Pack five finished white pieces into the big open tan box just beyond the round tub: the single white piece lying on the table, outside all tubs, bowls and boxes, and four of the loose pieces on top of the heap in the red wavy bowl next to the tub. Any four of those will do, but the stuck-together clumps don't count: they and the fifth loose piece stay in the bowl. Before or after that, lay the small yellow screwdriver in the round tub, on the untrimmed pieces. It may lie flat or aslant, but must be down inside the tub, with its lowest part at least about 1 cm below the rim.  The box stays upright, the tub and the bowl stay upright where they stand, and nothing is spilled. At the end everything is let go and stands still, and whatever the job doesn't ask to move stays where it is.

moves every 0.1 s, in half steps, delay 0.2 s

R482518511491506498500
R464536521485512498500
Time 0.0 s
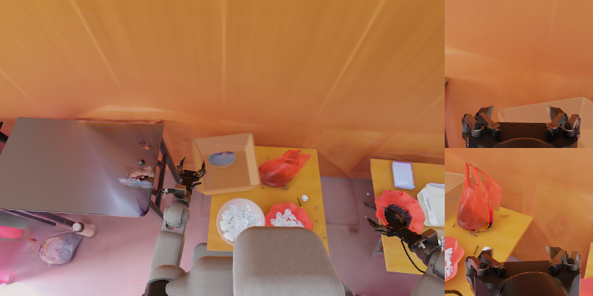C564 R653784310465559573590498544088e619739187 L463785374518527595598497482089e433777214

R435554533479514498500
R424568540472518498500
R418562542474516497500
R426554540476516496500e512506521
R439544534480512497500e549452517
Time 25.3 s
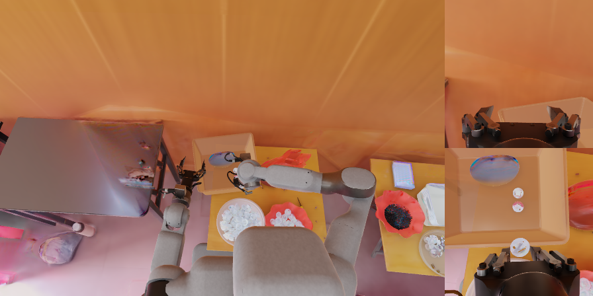C564 R516805344495599514599503511032e603707310 L463785374518527595598497482089e433777214

R475570588505514503490
R487600570506514500490
R498626544504514499490e454584492
R498626536502514501490e458590483
R500624529501514504490
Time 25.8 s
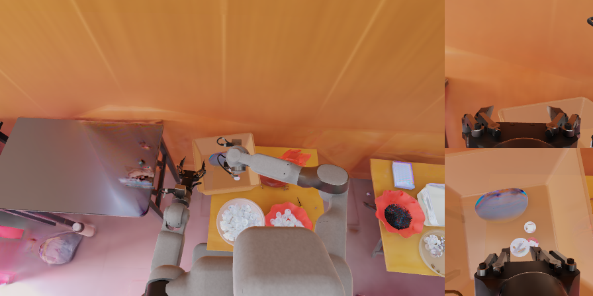C564 R505817371495597522600505500032e586718315 L463785374518527595598497482089e433777214

R502616530504514501490
R507590525504510499490
R506564515
R508530512500502500514e487524489
R507510502499502498510e498516492
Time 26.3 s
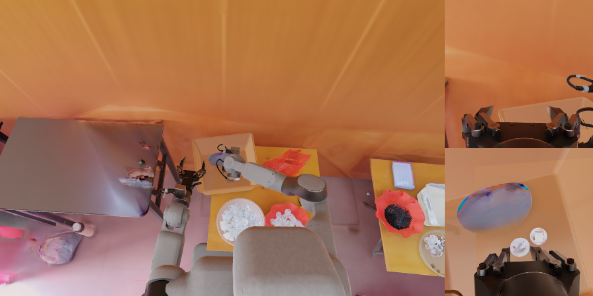C564 R503844378495597526599508491032e576734312 L463785374518527595598497482089e433777214

R504502499500502500507
hold
hold
hold
hold
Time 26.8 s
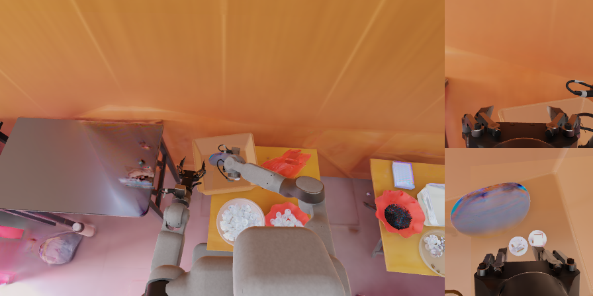C564 R504847378495597526599507491041e574737311 L463785374518527595598497482089e433777214

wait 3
R500474494498504501500
R502448487498510499500
R499410482498514501500
R496388472497514503500
R498378470497516503500e540478501
R499376467496516501500e532476501
R512390447496516501500
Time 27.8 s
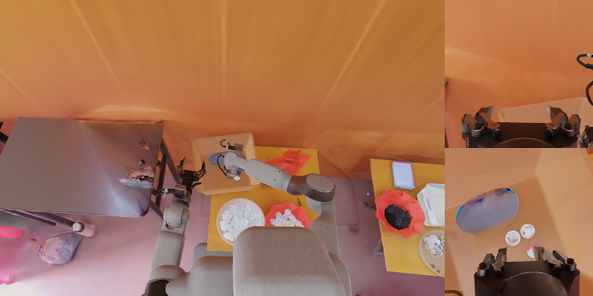C564 R507828373499597523597506478041e582731311 L463785374518527595598497482089e433777214

R530400437498518501500
R554442418496518501500
R564472411497516503500e583474470
R576510403494516502500e585480461
R576526410496514499500
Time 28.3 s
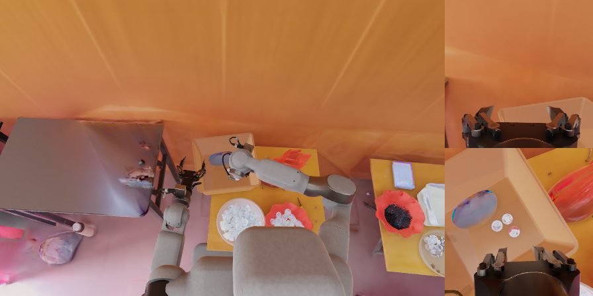C564 R514806360502598520592506462041e594726309 L463785374518527595598497482089e433777214

R577538405494516500500
R578540407494518500500
R578540409494518500500
R578540407494516500500e565488438
R578542407494516500500e564484434
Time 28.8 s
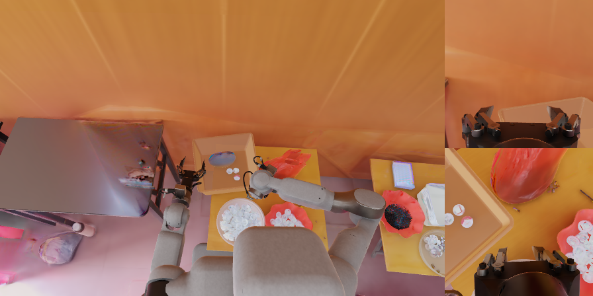C564 R538814335505599514583504444041e617725294 L463785374518527595598497482089e433777214

R578544409494518500500
R577552414494518500500
R573558419494518500500
R547560447496512499500
R524560474498506499500
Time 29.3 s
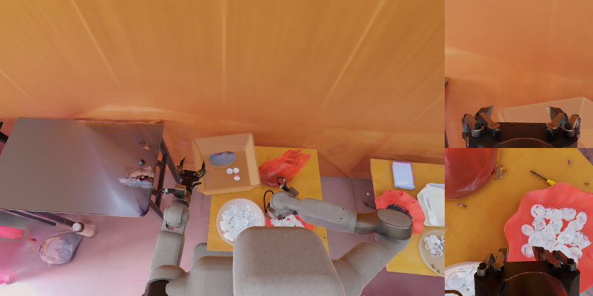C564 R558826314507599509572501430041e631723277 L463785374518527595598497482089e433777214

R510536493
R507514496
hold
hold
hold
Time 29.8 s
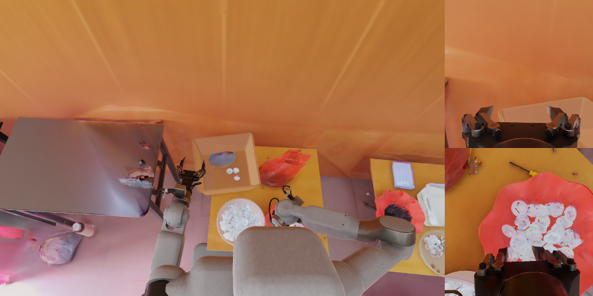C564 R563835309508599507569500427041e634724272 L463785374518527595598497482089e433777214

hold
R501516502
R501532504
R504534499
R504528499
R502522501
R502518501
R502510499
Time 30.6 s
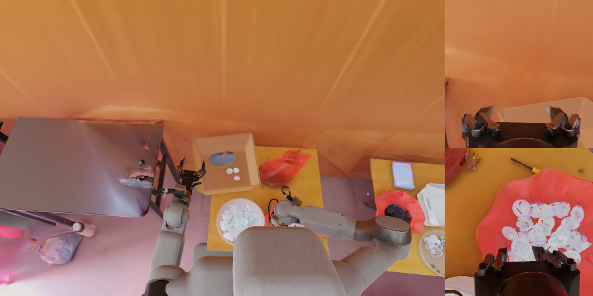C564 R563841310508599508569500427041e632727273 L463785374518527595598497482089e433777214

R501504498e502506491
R501502498498500501482e502506491
R501500498498502501482
R502500501500502500488
R502500499500500500492
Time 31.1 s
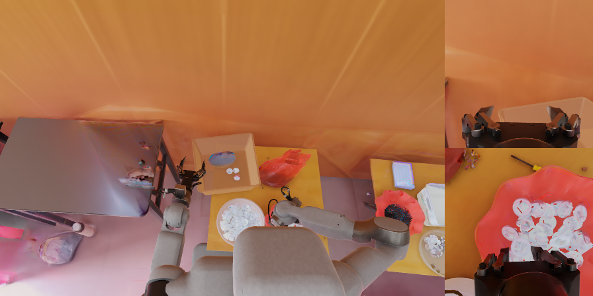C564 R563843310508599507569500427034e632729272 L463785374518527595598497482089e433777214

R502500499500500500492
R500500500500500500492
R500482500
R500464500
R497444503
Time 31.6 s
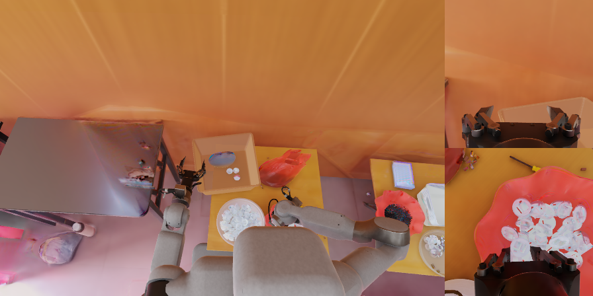C564 R564842310508599507569499427032e632728272 L463785374518527595598497482089e433777214

R495436504
R495458504
R497486503
hold
hold
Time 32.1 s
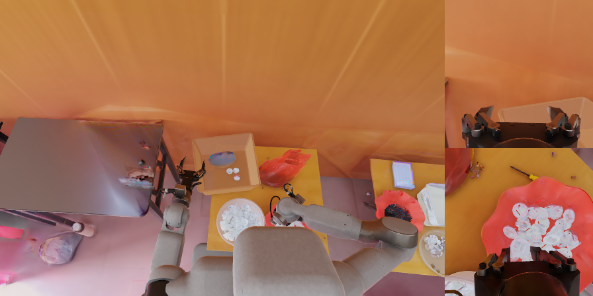C564 R564832310508599507569500427032e634724271 L463785374518527595598497482089e433777214

hold
R492472502500496500490
R485446504502492501490
R443436525505486503490
R412440533504480501490
R390448550507478502490
R391456556506480500490
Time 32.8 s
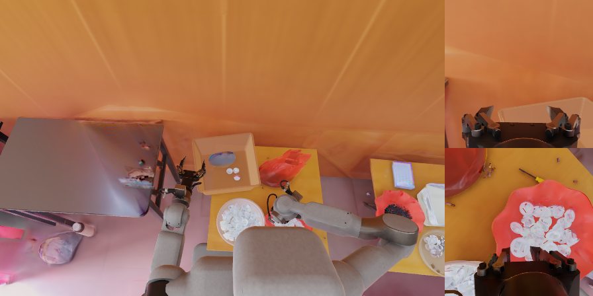C564 R557822312508599508574500432032e632723276 L463785374518527595598497482089e433777214

R394460568506480500490
R399460575506480500490
R407460583506482500490e422472583
R411460588506482500490e422462576
R424460599508482500490
